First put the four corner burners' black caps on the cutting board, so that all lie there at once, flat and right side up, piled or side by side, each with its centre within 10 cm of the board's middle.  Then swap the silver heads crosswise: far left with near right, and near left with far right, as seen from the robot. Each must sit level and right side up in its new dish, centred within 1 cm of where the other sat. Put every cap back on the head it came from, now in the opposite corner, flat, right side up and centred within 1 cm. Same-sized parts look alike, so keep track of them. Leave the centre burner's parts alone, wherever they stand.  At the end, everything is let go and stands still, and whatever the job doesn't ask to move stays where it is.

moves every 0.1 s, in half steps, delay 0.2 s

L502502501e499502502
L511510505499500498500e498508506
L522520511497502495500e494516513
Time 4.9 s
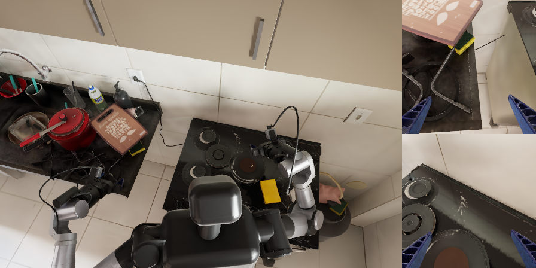C558 R568770405468558575593503537104e606772313 L391773360524560576596496473104e389736244

L535528517498504493500e492522519
L546536522496504493500e490528526
L558538528494506492500e488532534
L570540531495510490500e487534542
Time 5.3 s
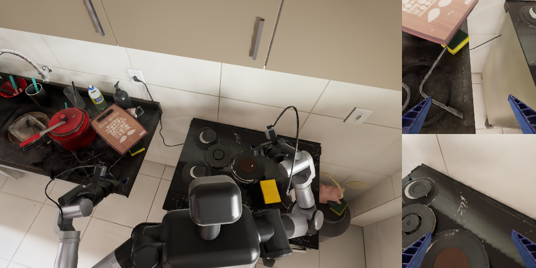C558 R568770405468558575593503537104e606772313 L396778362527561575596492473104e388739247

L582542533494510492500e488536548
L592542536494510492500e488536555
L604534535496516493500e490534562
L607532534495516496500e491532566
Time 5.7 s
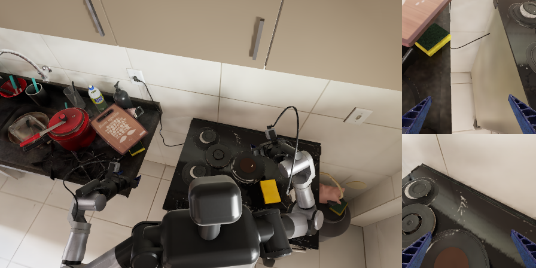C558 R568770405468558575593503537104e606772313 L411787369534562571594484469104e385746256

L612528531496516499500e493528571
L618522525498518499500e495522574
L617516520499518502500e498516577
L614510517501518502500e500510577
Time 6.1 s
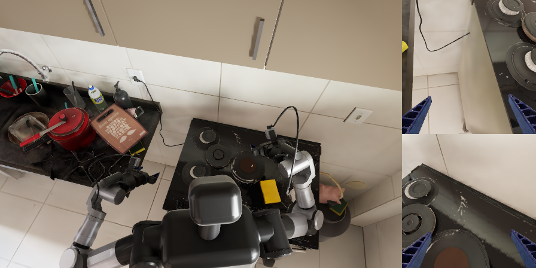C558 R568770405468558575593503537104e606772313 L433793376543563565590480460104e384753270

L608508509503518505500e502502578
L601504505504518507500e505496575
L596502501506518508500e505492573
L585502496506516508500e507486569
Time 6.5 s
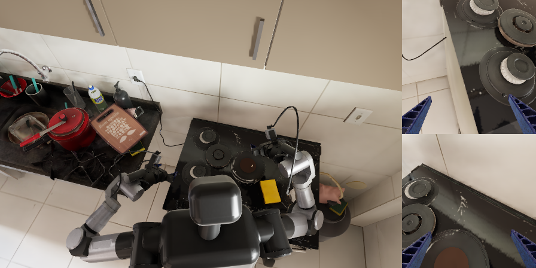C558 R568770405468558575593503537104e606772313 L455796379548564560585483450104e384755285

L576500491506516508500e508482563
L567498491508514509500e510480557
L557496492508512509500e510478551
L547498489508512509500e508478544
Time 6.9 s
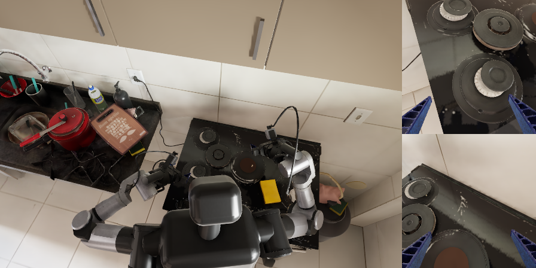C558 R568770405468558575593503537104e606772313 L472796379551564558580489441104e385752299

L536498490508510507500e508478536
L528500490507508506500e506480529
L521500492505506506500e506482523
L514500496503504503500e504486516
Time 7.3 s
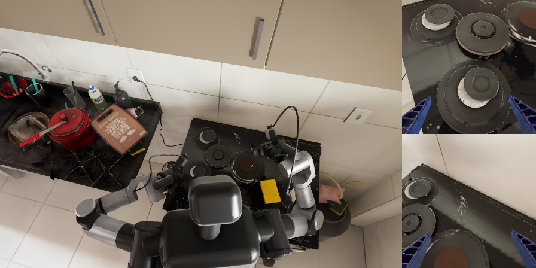C558 R568770405468558575593503537104e606772313 L481795377552563557576497435104e387748308

L507500498e502492509
Le499496502
hold
hold
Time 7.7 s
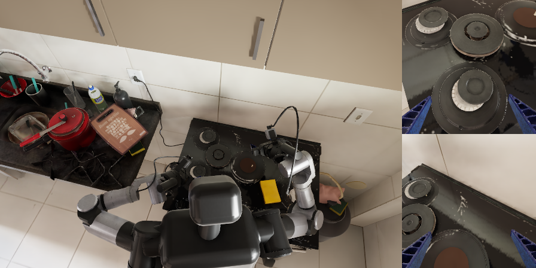C558 R568770405468558575593503537104e606772313 L484795376552563557574499433104e388746311

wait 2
L513516506502500501492
L527534514502500501492
L535554515498500499486
L532562518498500501490
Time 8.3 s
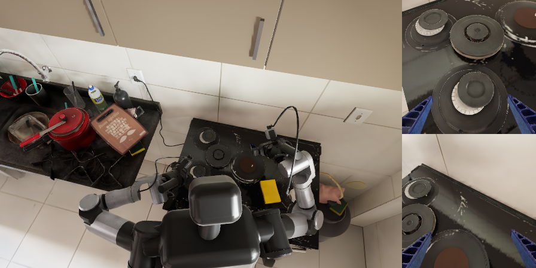C558 R568770405468558575593503537104e606772313 L486797377552562558574501433099e390748312

L519556508498500501495
L506544502
L502526501
L502510501
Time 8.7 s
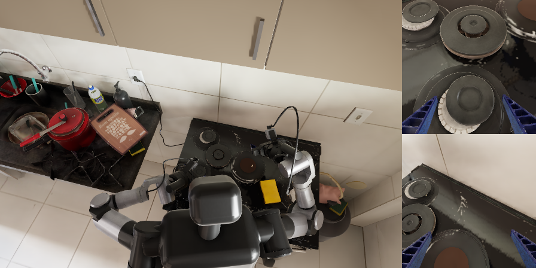C558 R568770405468558575593503537104e606772313 L491808380552563558574501433088e395757315

hold
hold
L502500499498500499469
L500502500498500499469
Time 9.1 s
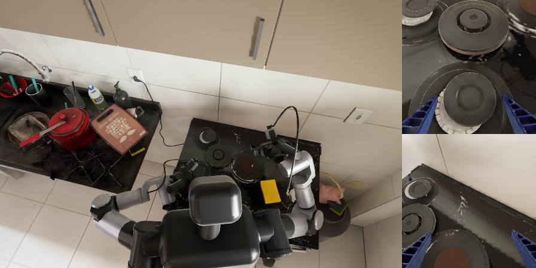C558 R568770405468558575593503537104e606772313 L491810380552563558574500433088e396759315

L500502500500500500482
L500500500500498500488
L499478498500498500488
L499456498500500500488
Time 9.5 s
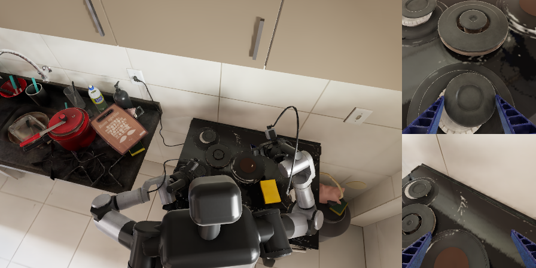C558 R568770405468558575593503537104e606772313 L492810380552563558574500433069e395758315

L476426512502494499490
L450412521502486501490
L417418532502476501490
L397430538502468499490
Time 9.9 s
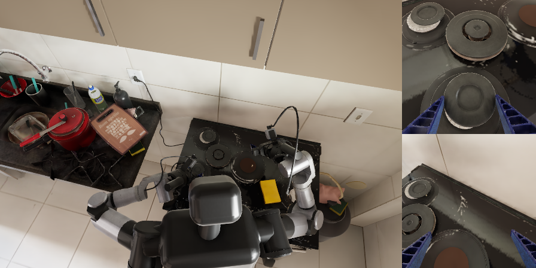C558 R568770405468558575593503537104e606772313 L488800381550564559577499436069e393752315

L384440539502466501490
L387440537502466501490
L384440539502466501490
L382444540502466501490
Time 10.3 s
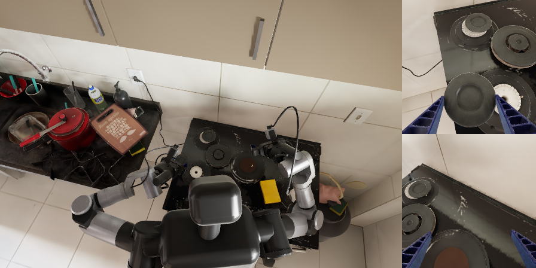C558 R568770405468558575593503537104e606772313 L466786388536563569589499455069e385738309

L379452541502464501490
L379458541502464501490
L375466542502462501490
L373472541502462499490
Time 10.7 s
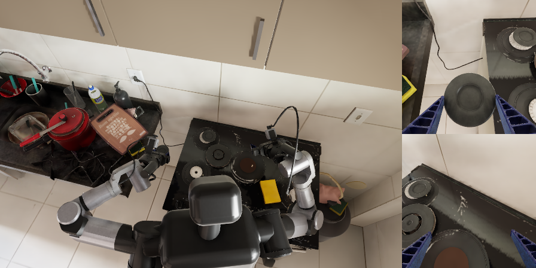C558 R568770405468558575593503537104e606772313 L441776396517563576598499479069e382726301

L371484541502462499490
L368488542504462501490
L369496540504460501490
L371504541502460499490
